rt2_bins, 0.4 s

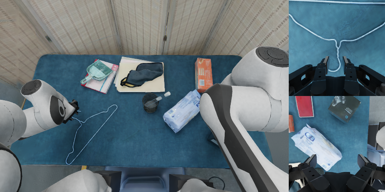R 322 -256 292, -4 1 -100, -100 3 4, 85. L 344 396 80, 0 0 -100, -86 52 0, 28. Camera 119 -10 873, 41 3 -91, 5 -100 -2

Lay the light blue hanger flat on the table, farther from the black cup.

0 128 128 128 128 128 128 0 127 129 128 128 127 127 170
